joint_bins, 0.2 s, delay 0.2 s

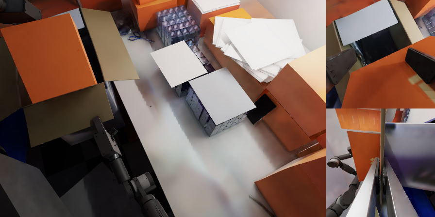R joints 143 -97 -17 60 -107 -34 76, 320 204 197, 28 95 13, 10 11 -99, 3. L joints -47 18 14 -110 -87 107 -76, 375 612 379, 36 30 -89, 69 -72 4, 85. Camera 266 -227 958, 33 33 -89, 71 -70 0

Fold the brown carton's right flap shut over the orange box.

128 128 128 128 128 128 128 0 130 125 129 134 127 124 137 255
